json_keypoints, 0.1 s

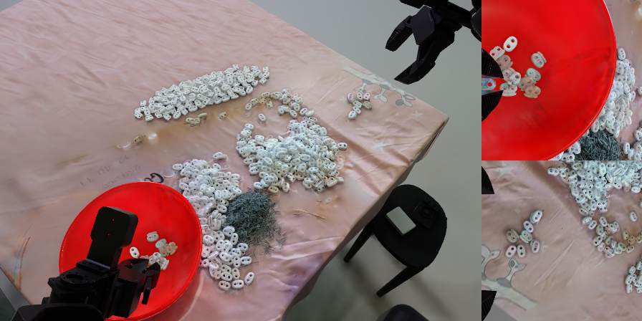R 449 -394 116, 31 27 -91, 67 -74 1, 94. L 521 262 53, 20 -46 -87, -92 -40 0, 13. Camera 265 279 722, 37 -38 -85, -73 -69 -1
{"right": {"points": [412.8, -426.8, 226.1, 411.1, -352.0, 116.2, 487.8, -436.9, 116.7]}, "left": {"points": [497.4, 317.2, 156.6, 505.9, 255.6, 52.6, 536.2, 268.8, 52.5]}}

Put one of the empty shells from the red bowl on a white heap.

{"right": {"points": [412.8, -426.6, 226.0, 411.1, -351.8, 116.1, 487.8, -436.7, 116.7]}, "left": {"points": [503.7, 295.9, 172.5, 515.0, 235.3, 68.7, 540.0, 246.2, 68.6]}}
